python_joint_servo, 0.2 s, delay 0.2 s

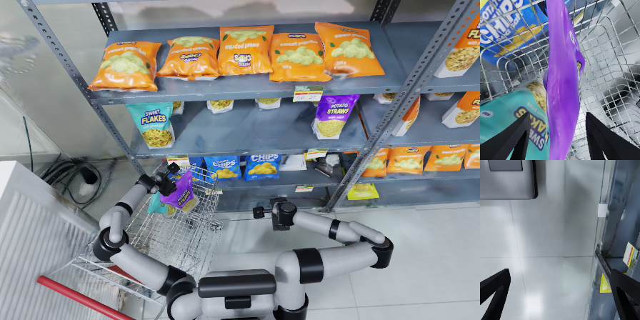R joints -55 73 -74 -141 -6 57 -57, 314 -185 -48, 3 0 -100, 100 -1 3, 89. L joints 53 141 56 -99 89 30 -30, 514 289 -87, 30 -28 -91, -71 -70 -1, 48. Camera -93 -9 1124, 52 -2 -86, -6 -100 -1
right.servo_j([-0.964, 1.278, -1.287, -2.460, -0.107, 0.998, -0.999])
right.gripper.move(0.089)
left.servo_j([0.917, 2.461, 0.977, -1.729, 1.545, 0.530, -0.522])
left.gripper.move(0.048)

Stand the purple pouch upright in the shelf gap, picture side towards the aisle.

left.servo_j([0.941, 2.597, 0.874, -1.667, 1.647, 0.410, -0.483])
